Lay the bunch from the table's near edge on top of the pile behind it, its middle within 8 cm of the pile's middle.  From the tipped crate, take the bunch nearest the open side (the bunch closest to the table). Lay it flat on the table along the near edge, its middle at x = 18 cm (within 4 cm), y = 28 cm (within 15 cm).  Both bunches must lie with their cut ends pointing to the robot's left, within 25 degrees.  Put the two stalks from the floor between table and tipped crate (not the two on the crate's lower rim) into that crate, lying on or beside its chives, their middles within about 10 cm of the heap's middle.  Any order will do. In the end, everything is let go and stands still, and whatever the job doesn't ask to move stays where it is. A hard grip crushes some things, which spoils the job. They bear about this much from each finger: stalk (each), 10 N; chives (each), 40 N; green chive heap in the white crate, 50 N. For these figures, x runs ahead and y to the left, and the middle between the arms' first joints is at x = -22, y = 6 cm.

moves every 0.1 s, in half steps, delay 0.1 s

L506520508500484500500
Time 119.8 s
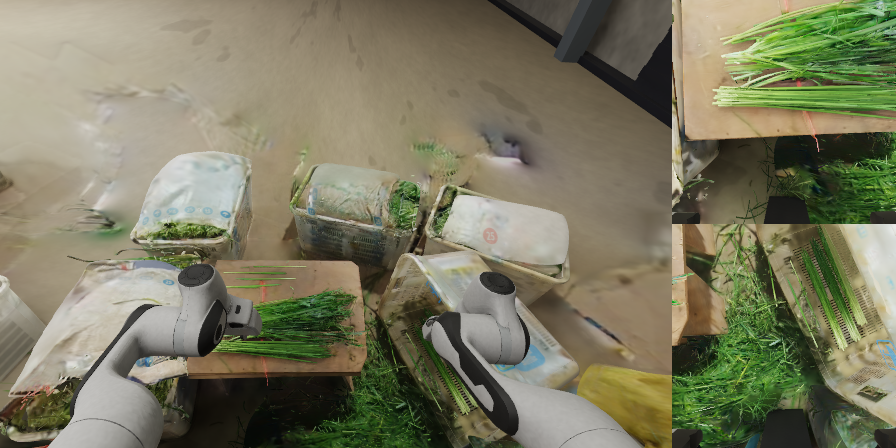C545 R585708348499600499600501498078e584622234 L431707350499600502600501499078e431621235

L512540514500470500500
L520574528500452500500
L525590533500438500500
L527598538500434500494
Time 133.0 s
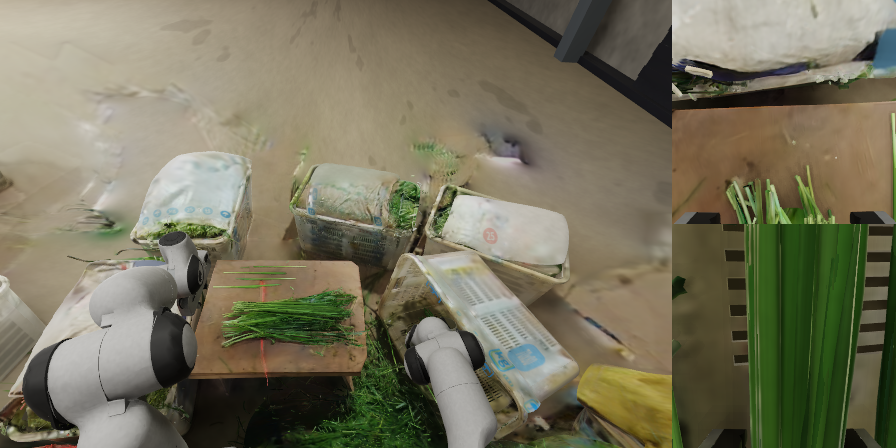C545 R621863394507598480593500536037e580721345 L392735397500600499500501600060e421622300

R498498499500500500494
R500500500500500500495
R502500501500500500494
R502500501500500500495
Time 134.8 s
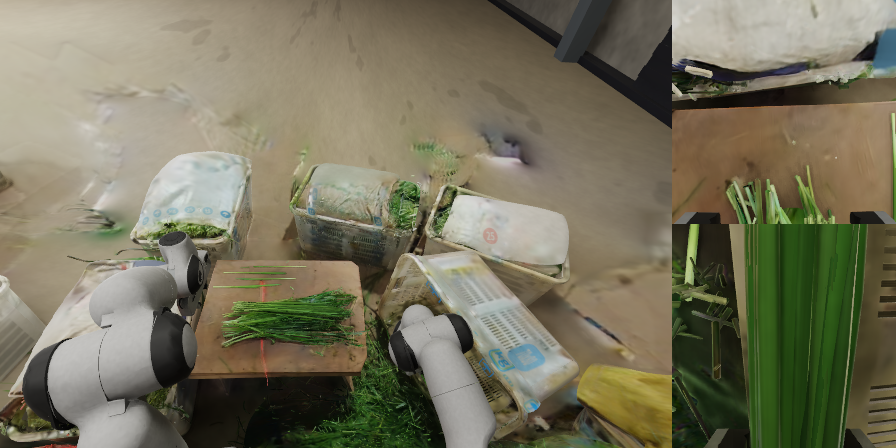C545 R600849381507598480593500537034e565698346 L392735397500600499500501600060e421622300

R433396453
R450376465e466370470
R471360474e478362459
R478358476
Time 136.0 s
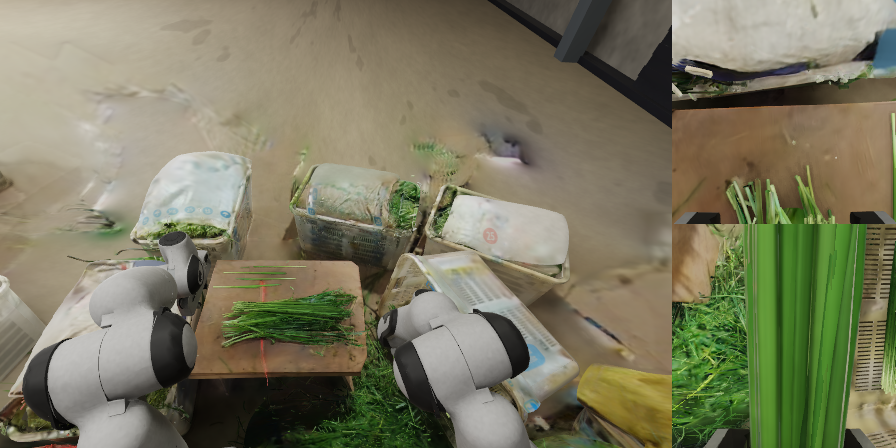C545 R575769368507598481593500536034e556630306 L392735397500600499500501600060e421622300

R413392497498536499500
R397408500498550499500
R379432505499558497500
R370448504499562497500
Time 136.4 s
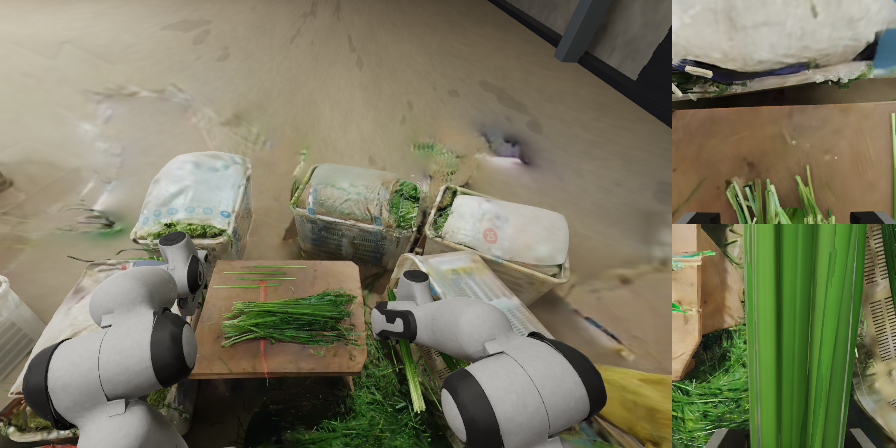C545 R556748369501598480600500505034e568620291 L392735397500600499500501600060e421622300

R363476502498566499500
R357494500499568502500
R360518498500568500500
R358528498500566500500
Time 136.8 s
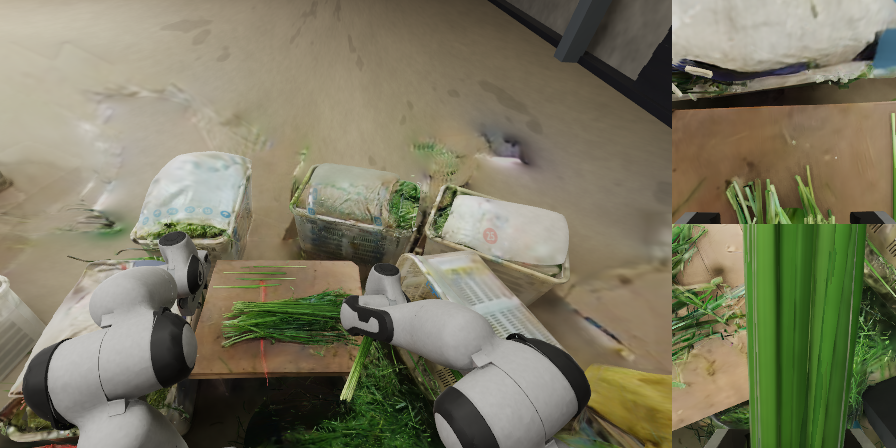C545 R527743368491598481590500456034e562621288 L392735397500600499500501600060e421622300

R360534497500566500500
R361532499500566500500
R360530498502566501500
R358530498502568501500
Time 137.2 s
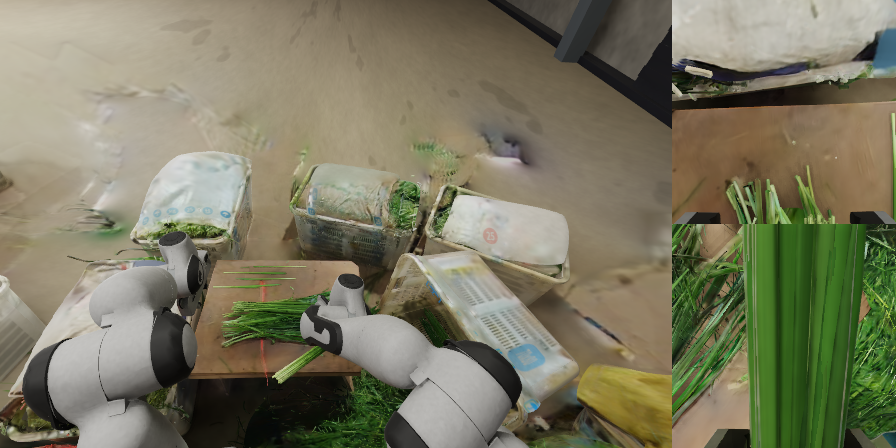C545 R498749367484598488557499418034e543628287 L392735397500600499500501600060e421622300

R360532497500566500500
R364534498500566500500
R400562503500550500500e418576486
R434590502502532501500
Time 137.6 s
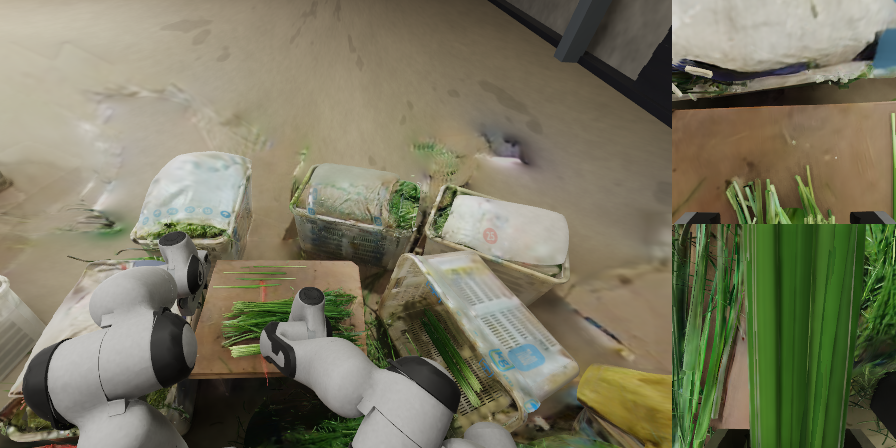C545 R470757366480598497512499401034e527640284 L392735397500600499500501600060e421622300

R477602505502518501500
R490586505501508503500
R497554503
R498538506
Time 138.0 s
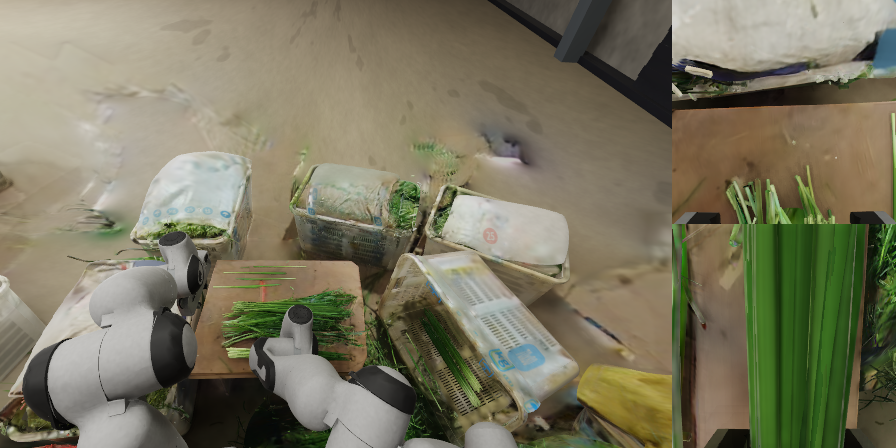C545 R465776366481598500500500400034e516653285 L392735397500600499500501600060e421622300

R495516503499500502522
R496506499499500502522
R498498499502500501513
hold
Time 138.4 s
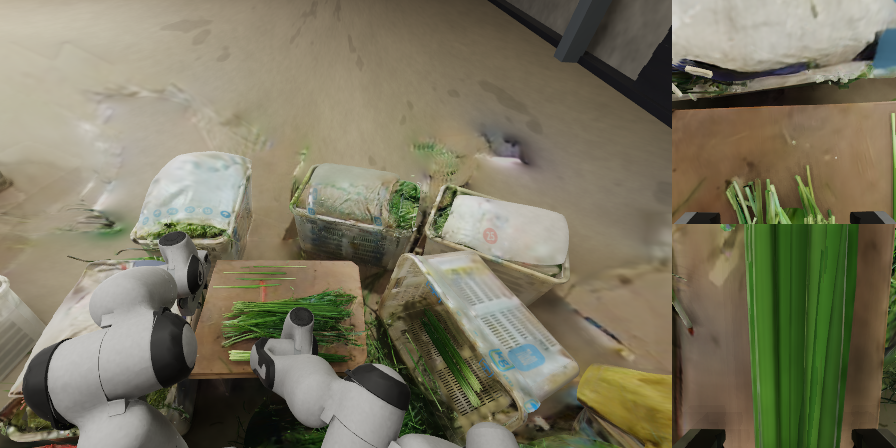C545 R465779367480598500500500400057e515656286 L392735397500600499500501600060e421622300

hold
hold
hold
hold
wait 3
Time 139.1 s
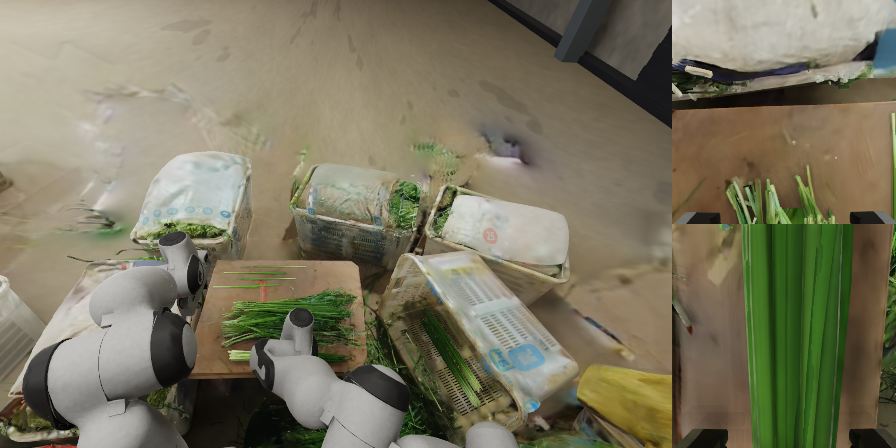C545 R464779366480598500500500400055e516655286 L392735397500600499500501600060e421622300

hold
R500476500
R500452500
R511416499498494499500
R525400500498488499500
R570414506499464496500
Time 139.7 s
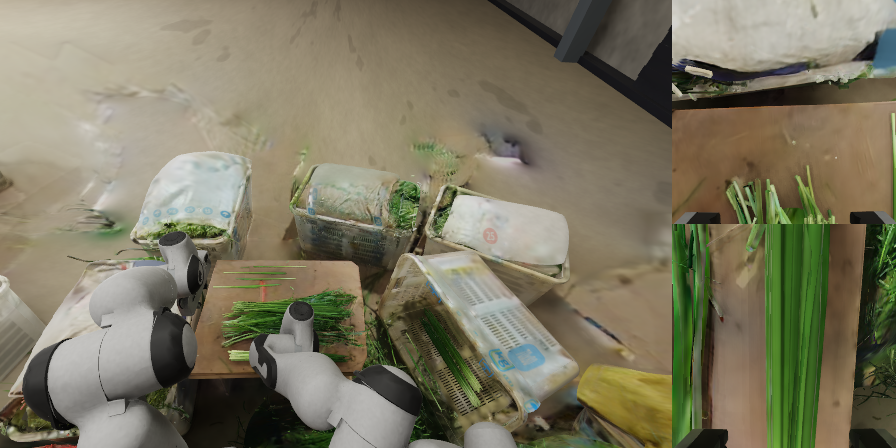C545 R465767367479598500503501400055e520649284 L392735397500600499500501600060e421622300

R605436507502444494500
R633464512502436494500
R632470514501432496500
R632474514502430494500
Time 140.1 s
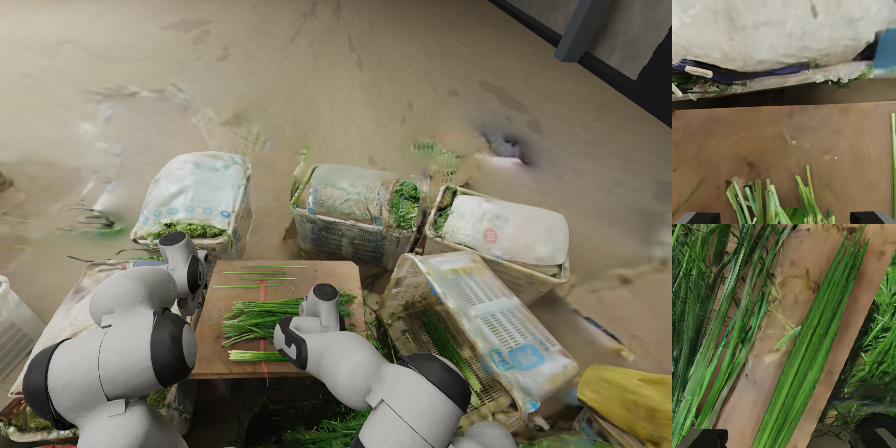C545 R487755369484598494544502410055e533635285 L392735397500600499500501600060e421622300

R632472514504430495500
R633472512503430497500
R635474512501430496500
R635486517502430494500
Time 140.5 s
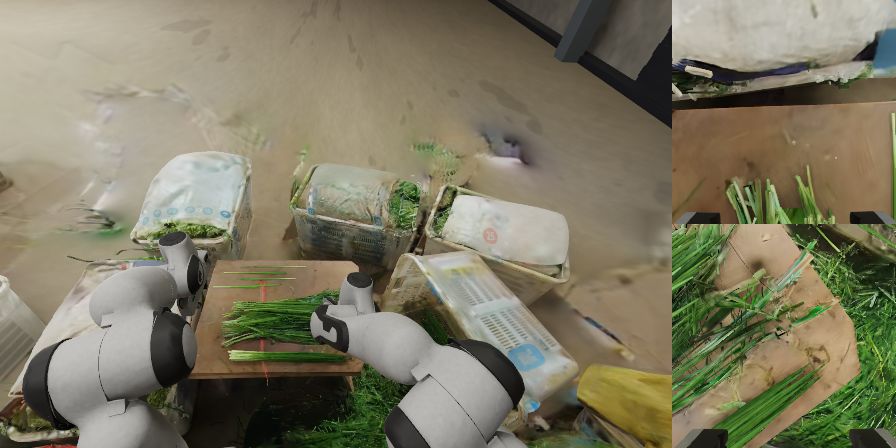C545 R515749372491599490584502445055e547626289 L392735397500600499500501600060e421622300

R634496516504432495500
R629520517505436497500
R629536519507438498500
R620560520504444499500
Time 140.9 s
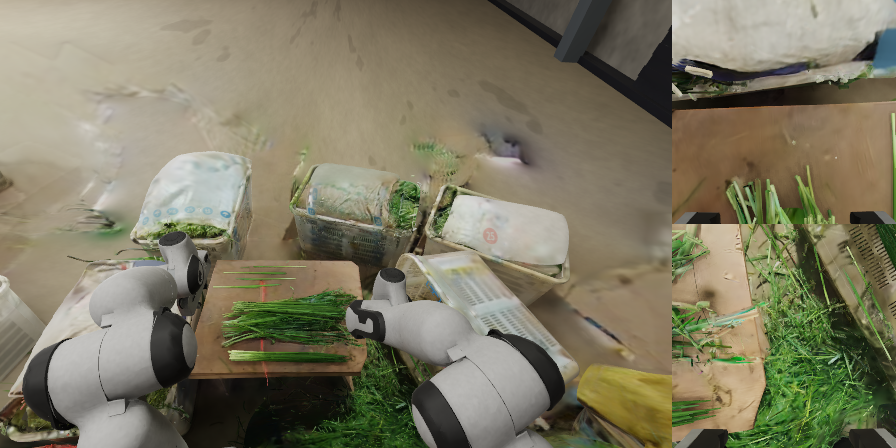C545 R544751376499600490600501493055e557623293 L392735397500600499500501600060e421622300

R611574521504448499500
R593594526501458503496
R581602529499464504500
R557612533492472506494
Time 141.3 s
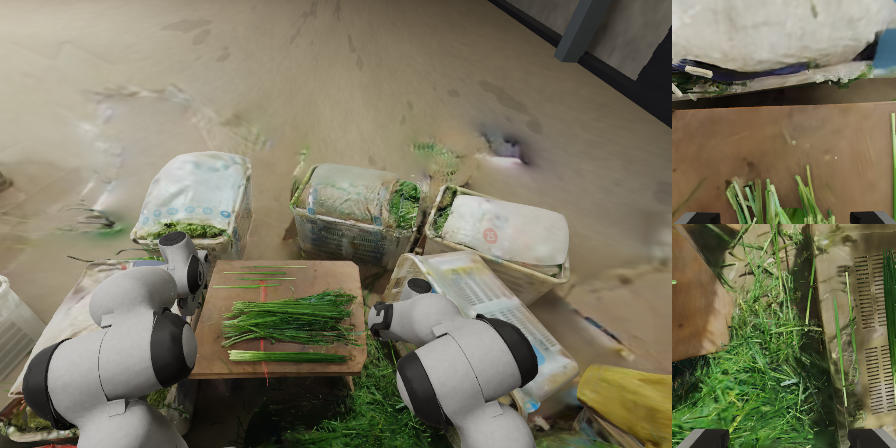C545 R567767379502600492596501529051e554631306 L392735397500600499500501600060e421622300

R543618537489482507494
R522622537485490508495
R516624535483494507494
R510614533485494506495
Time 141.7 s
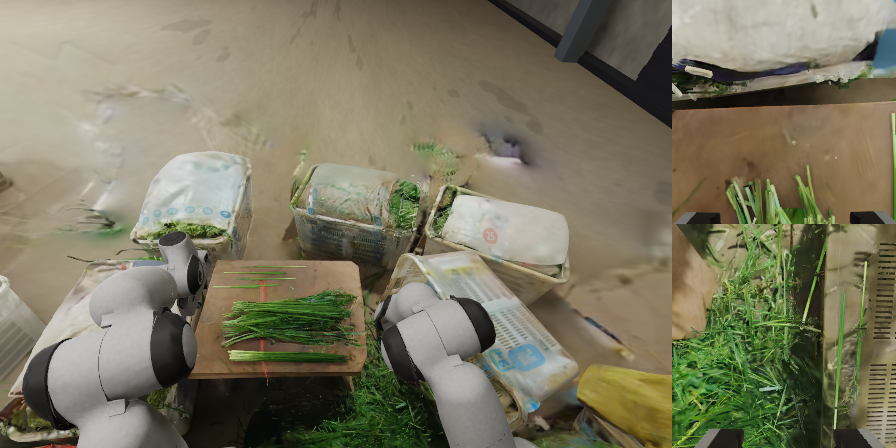C545 R576791385499598483591508540040e552649326 L392735397500600499500501600060e421622300

R510604533487496506495
R507574523490498505494
R505552518492498504494
R499520510497498503494
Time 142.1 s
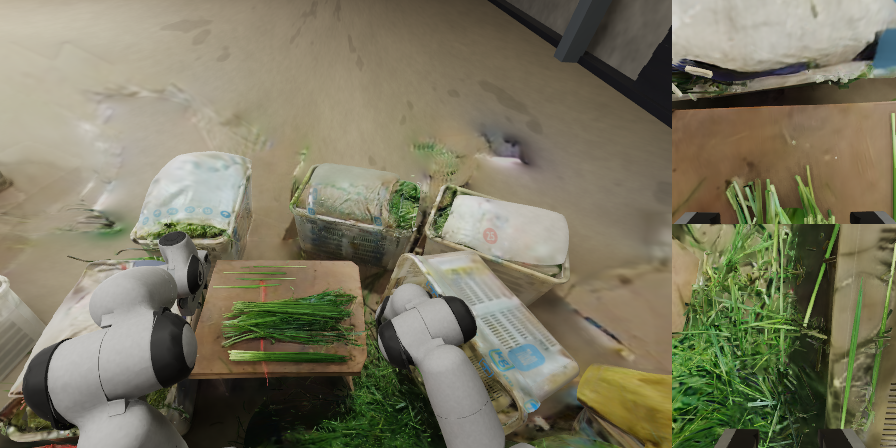C545 R578811389497597474590514542024e554667338 L392735397500600499500501600060e421622300

R497506503
R499500502498500499495
R500500500498500499506
hold
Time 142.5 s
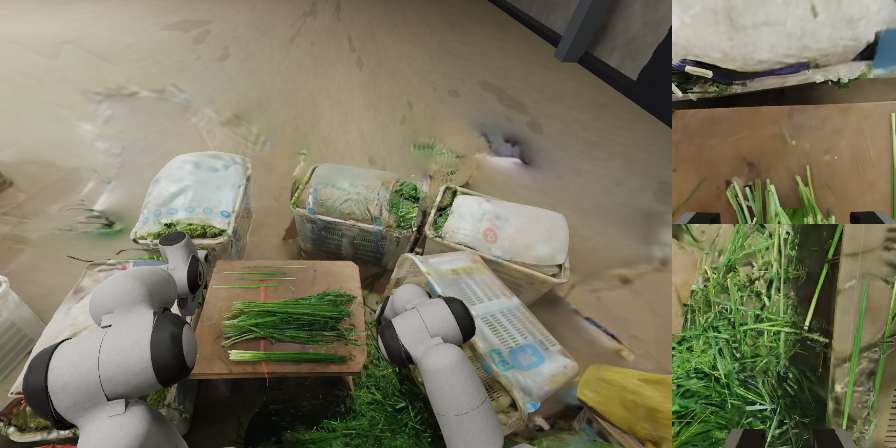C545 R578812390496596473589515542020e555669339 L392735397500600499500501600060e421622300

hold
hold
R503514503501502498500e504510506
R509552511507506492500e513540519
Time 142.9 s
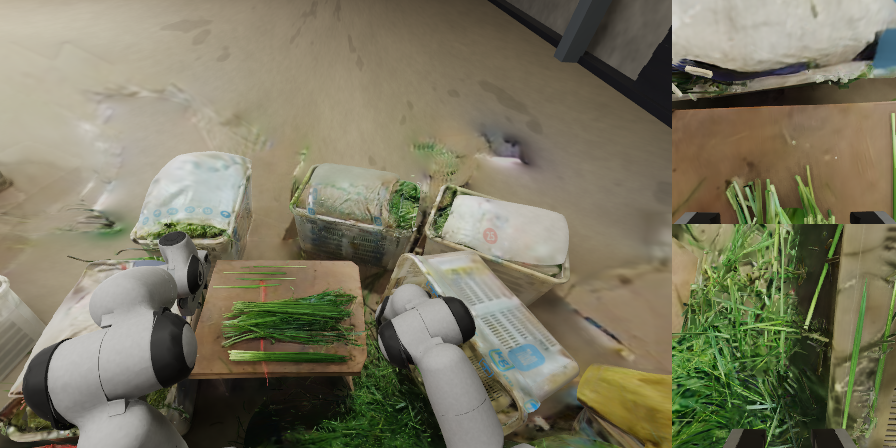C545 R578812390497596473590515542020e555671339 L392735397500600499500501600060e421622300

R515602520513510485500e527578534
R511642518518516485500e539612540
R499652515522522490500e551626536
R487642513526526498500e559622526
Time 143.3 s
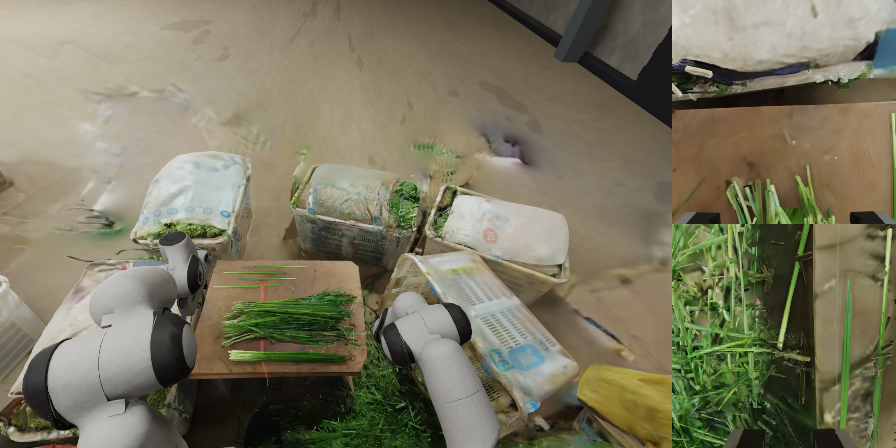C545 R580834393504598482594503534020e560686344 L392735397500600499500501600060e421622300

R479622508527528502500e557610512
R478594503523526506500e547590503
R484554503515518505500e530554499
R492516506506506502500e513518500
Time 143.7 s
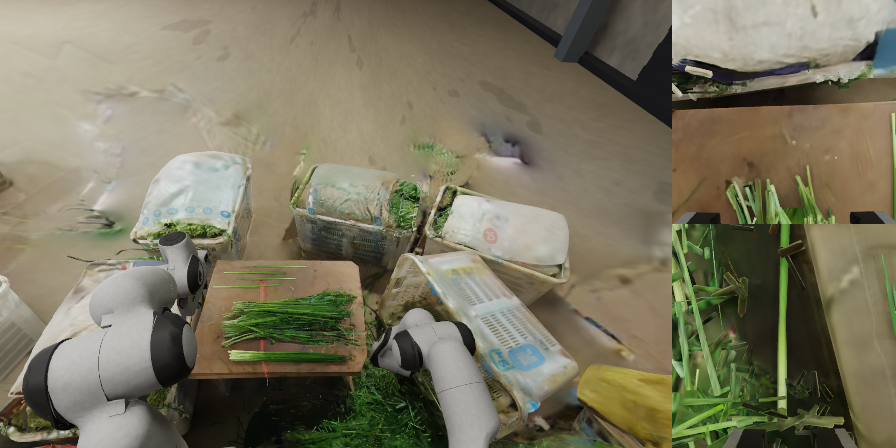C545 R577858393501600498599499515020e570707347 L392735397500600499500501600060e421622300

R498496508
R497496501
hold
hold
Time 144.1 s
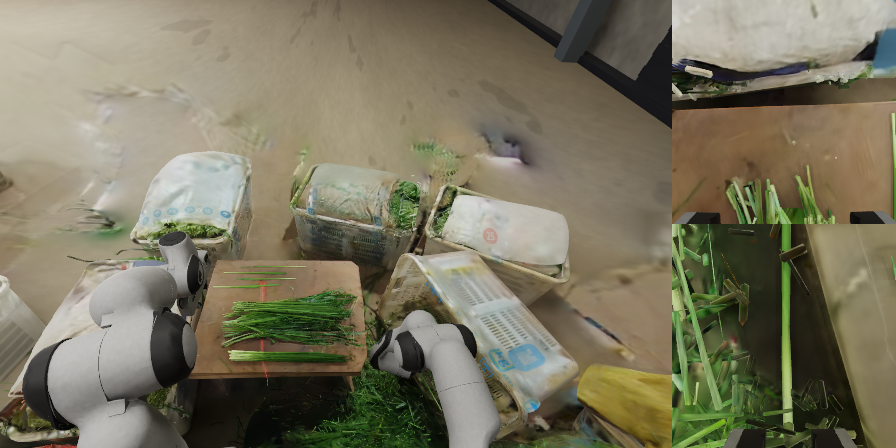C545 R576859394500600500599500514020e571709347 L392735397500600499500501600060e421622300

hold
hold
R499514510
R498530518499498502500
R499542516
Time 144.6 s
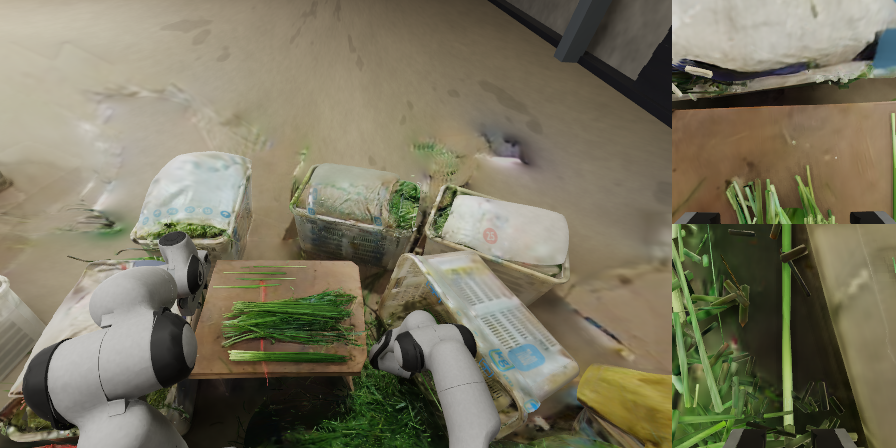C545 R576860395500600500599500514020e571710347 L392735397500600499500501600060e421622300

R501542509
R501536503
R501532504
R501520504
